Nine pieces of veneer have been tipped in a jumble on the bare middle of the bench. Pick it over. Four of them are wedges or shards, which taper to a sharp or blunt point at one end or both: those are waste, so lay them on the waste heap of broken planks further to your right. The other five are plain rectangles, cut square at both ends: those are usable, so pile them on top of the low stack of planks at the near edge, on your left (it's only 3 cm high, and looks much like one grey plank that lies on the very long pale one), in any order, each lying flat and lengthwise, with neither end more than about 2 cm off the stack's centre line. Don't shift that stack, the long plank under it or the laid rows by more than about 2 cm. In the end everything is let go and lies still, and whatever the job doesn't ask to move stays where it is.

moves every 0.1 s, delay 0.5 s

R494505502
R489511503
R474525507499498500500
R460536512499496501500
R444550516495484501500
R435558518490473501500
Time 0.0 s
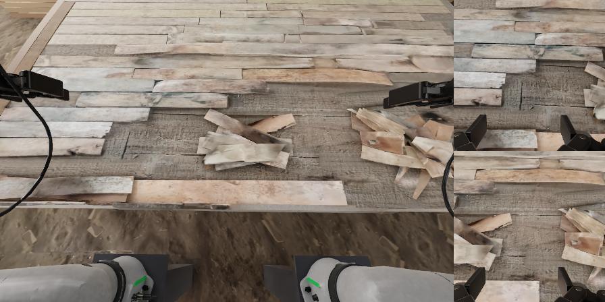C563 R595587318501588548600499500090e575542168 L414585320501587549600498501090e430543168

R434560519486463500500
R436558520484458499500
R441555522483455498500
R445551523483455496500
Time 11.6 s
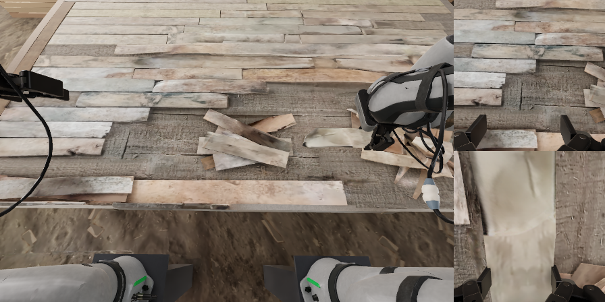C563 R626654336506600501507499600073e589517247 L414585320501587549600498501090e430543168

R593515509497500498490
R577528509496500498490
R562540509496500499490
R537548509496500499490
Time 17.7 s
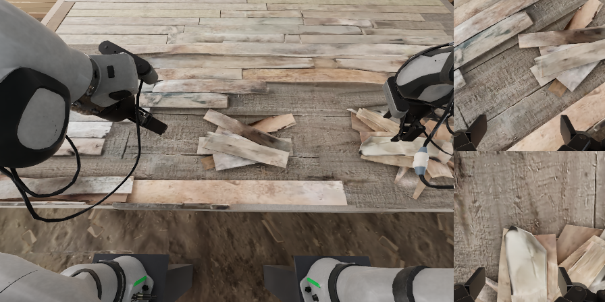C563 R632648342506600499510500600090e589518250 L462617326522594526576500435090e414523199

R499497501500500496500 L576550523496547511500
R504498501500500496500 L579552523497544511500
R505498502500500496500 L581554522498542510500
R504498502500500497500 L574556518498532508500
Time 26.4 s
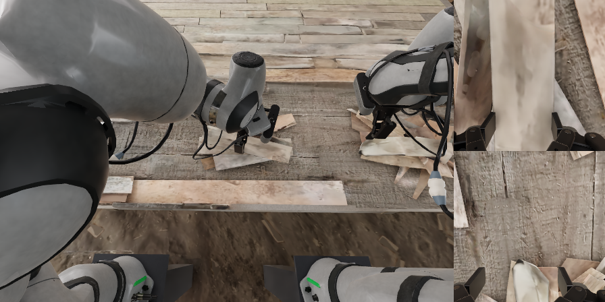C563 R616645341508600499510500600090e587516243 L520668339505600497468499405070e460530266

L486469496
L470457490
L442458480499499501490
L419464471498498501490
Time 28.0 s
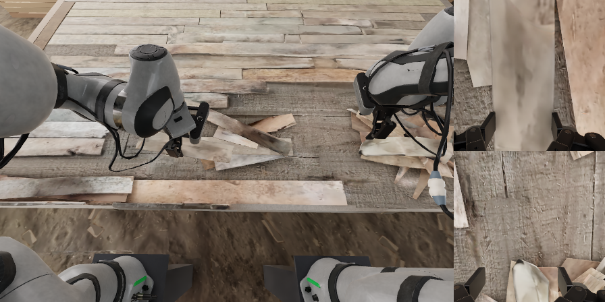C563 R616645341508600499510500600090e587516243 L460659329500600496482496402070e432516245

L416492464501495498490
L417492465501495498490
L418493466501496499490
L419493466501496499490
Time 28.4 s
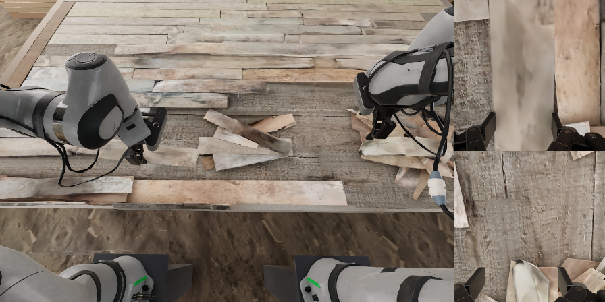C563 R616645341508600499510500600090e587516243 L431658322498600496490496401070e422515235

L420493466500497499490
L420493469501497499490
L419495473
L419498475
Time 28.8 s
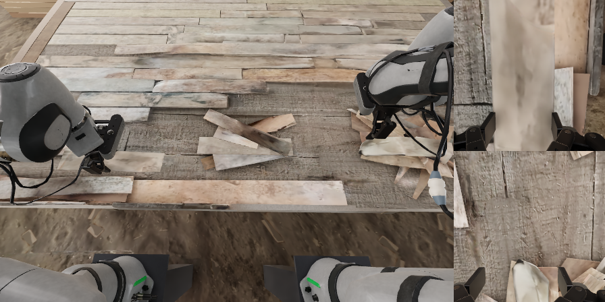C563 R616645341508600499510500600090e587516243 L403658315497600497498496400070e417515227

L429513478
L439527483
L461539490
L478546495496502501490
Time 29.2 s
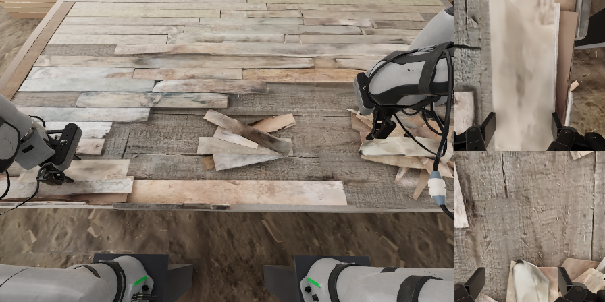C563 R616645341508600499510500600090e587516243 L377657306498600497504497400070e415516225

L491541500496502502490
L497534501496502502490
L499523501497502501490
L501515501
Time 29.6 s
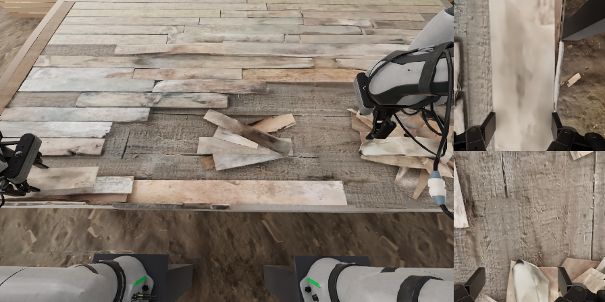C563 R616645341508600499510500600090e587516243 L357660300499600501505501400070e413517231

L503509501
L505506501
L506505500
L506505499
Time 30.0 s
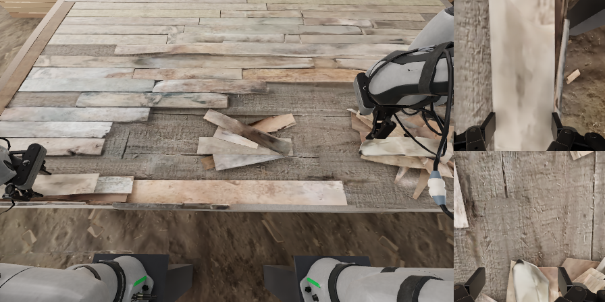C563 R616645341508600499510500600090e587516243 L354671299496600497504497400070e414518248

L506505499
L505505499
L505504498
L505504498
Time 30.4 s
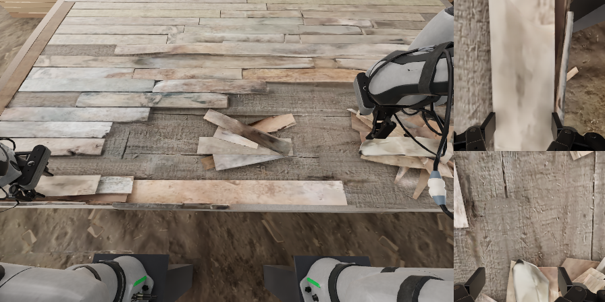C563 R616645341508600499510500600090e587516243 L353673300496600496504496400070e415519253

L505504498
L504504498
L503503497500500499520
L502502498500500499520
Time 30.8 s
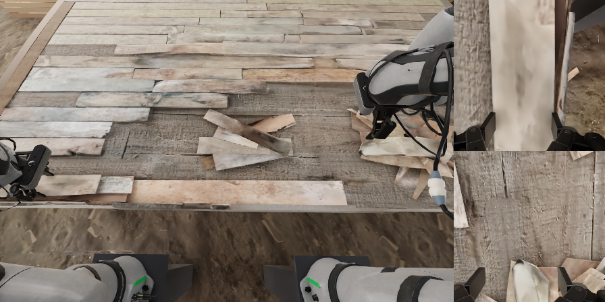C563 R616645341508600499510500600090e587516243 L354673300496600496503496400070e415519254

L502501499500500500520
L502500499500500500509
hold
hold
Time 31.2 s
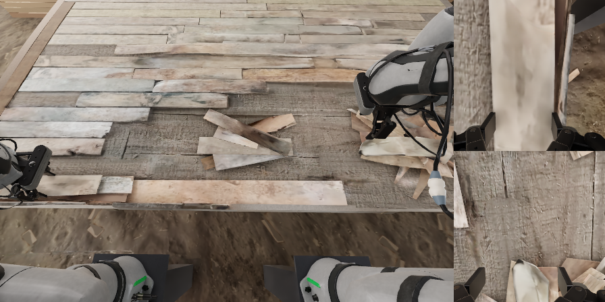C563 R616645341508600499510500600090e587516243 L354674300497600497503497400070e415519254

hold
hold
hold
hold
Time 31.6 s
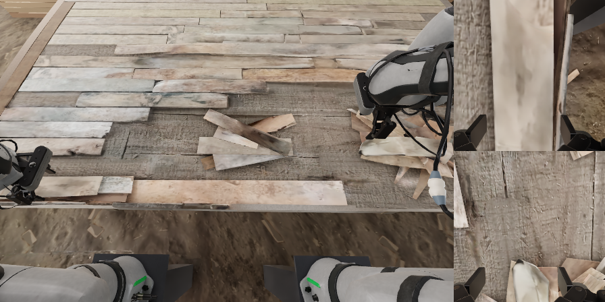C563 R616645341508600499510500600090e587516243 L355674299498600496503496400090e415519254

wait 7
L501491500
L501483500
L506463503
L514446506502500497500
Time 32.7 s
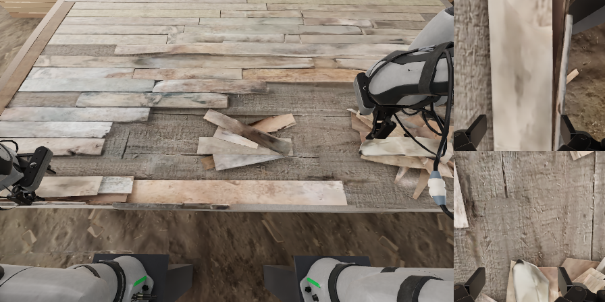C563 R616645341508600499510500600090e587516243 L355674299497600496503496400090e415519254

L539440515504500495500
L559440523505501494500
L577455529505503495500
L587472529503505496500
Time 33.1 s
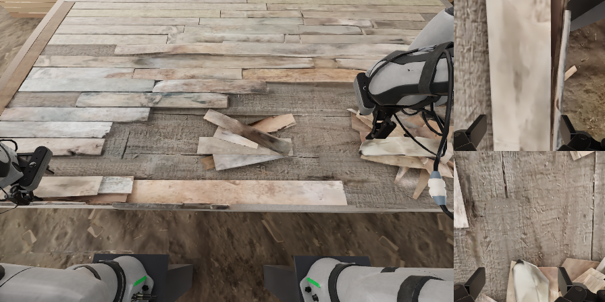C563 R616645341508600499510500600090e587516243 L353672299494600493502494400090e414518249

L589487528500506498500
L588496526498507499500
L587499527497508499500
L587499529497509498500
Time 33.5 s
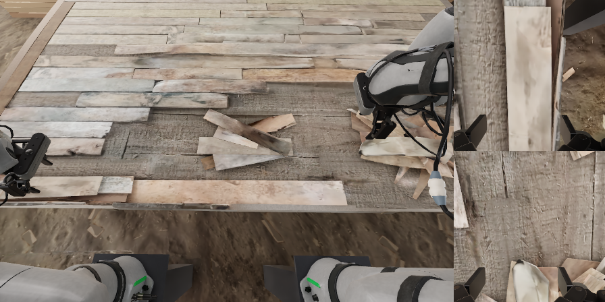C563 R616645341508600499510500600090e587516243 L366657305497600496501496400090e413516230

L587498530497509498500
L585500530496509498500
L583502532495509499500
L582504535495509500500
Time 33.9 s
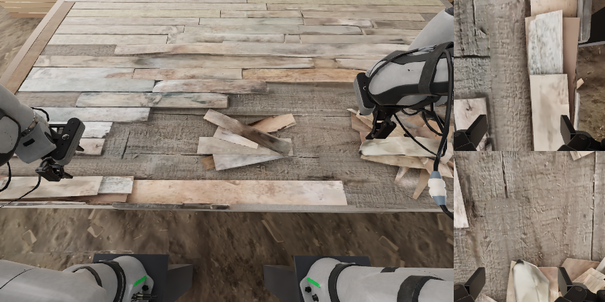C563 R616645341508600499510500600090e587516243 L393655314497600498493498400090e414516223

L581505537494510501500
L583507538494510501500
L584508539494510501500
L586509539494510501500
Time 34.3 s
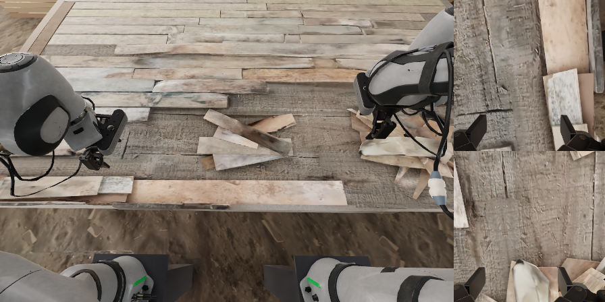C563 R616645341508600499510500600090e587516243 L420654322501600499483499401090e417516229

L587509539494510501500
L588509538494510501500
L589510538494509501500
L591510537494509500500
